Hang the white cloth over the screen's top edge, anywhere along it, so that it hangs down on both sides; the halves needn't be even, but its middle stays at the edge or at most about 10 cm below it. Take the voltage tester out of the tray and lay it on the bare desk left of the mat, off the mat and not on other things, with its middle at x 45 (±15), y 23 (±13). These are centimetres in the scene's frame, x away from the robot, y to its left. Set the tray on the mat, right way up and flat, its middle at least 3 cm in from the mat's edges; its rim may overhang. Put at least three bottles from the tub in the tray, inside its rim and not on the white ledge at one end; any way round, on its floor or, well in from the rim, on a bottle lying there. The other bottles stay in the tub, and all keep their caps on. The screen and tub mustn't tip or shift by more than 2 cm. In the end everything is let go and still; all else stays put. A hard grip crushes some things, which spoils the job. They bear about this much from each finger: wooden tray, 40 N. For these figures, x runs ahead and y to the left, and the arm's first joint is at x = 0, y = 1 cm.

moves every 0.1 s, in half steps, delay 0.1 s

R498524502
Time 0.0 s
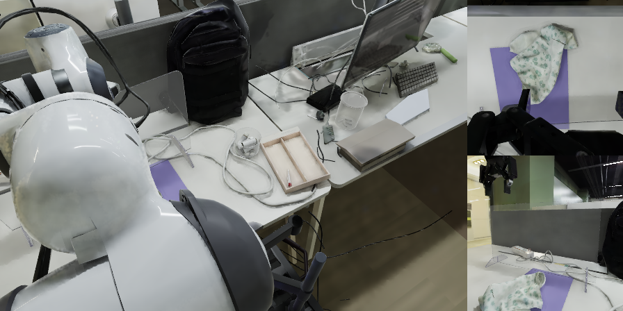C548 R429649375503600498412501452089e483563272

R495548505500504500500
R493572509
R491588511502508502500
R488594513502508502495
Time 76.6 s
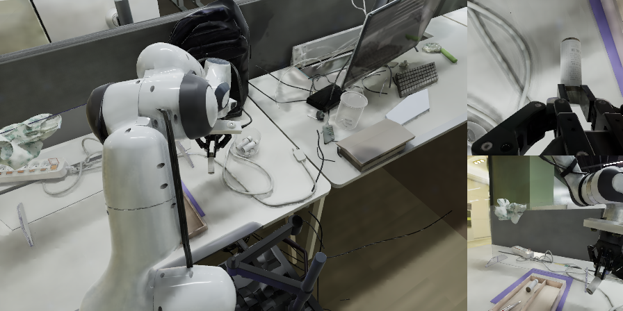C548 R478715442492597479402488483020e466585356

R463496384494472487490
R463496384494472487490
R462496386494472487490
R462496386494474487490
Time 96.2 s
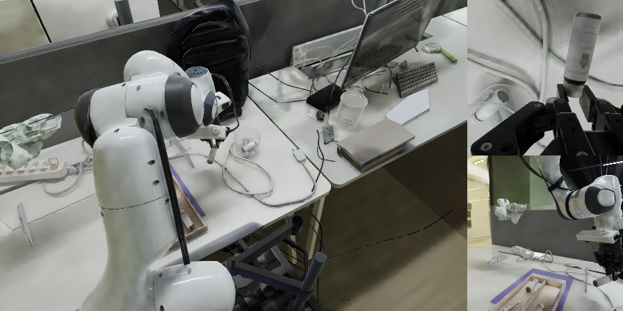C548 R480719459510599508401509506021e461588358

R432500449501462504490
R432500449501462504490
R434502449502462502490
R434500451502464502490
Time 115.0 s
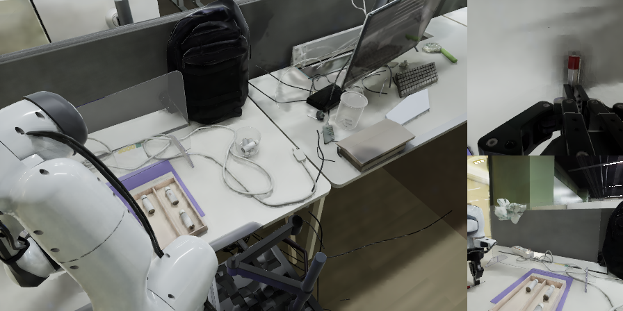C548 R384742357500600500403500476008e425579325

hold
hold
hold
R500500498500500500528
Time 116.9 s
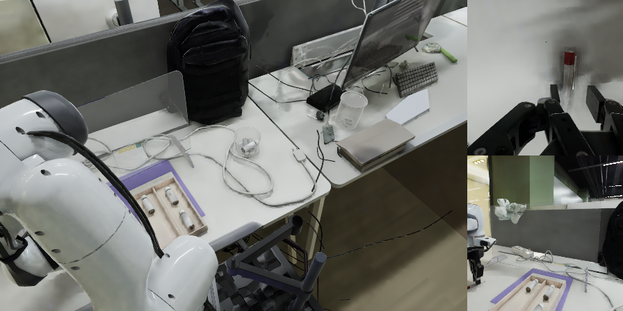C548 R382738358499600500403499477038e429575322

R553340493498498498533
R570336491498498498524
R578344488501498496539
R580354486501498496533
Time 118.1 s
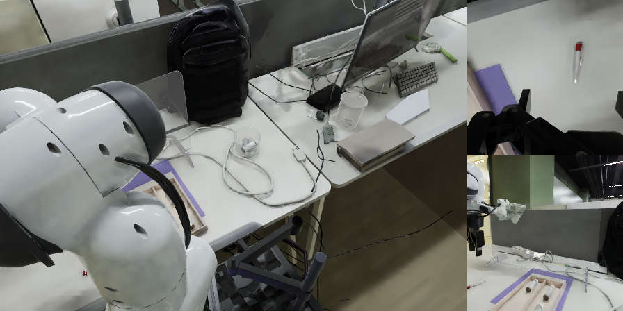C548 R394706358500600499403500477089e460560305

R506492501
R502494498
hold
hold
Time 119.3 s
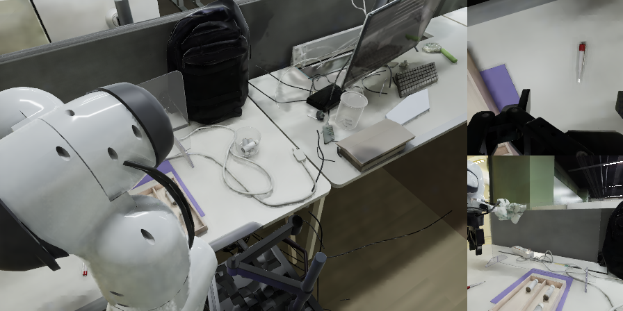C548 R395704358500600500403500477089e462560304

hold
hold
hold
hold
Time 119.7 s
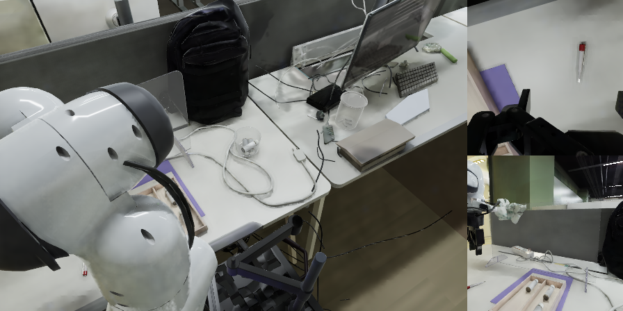C548 R395704358500600500403500477089e462560304

done
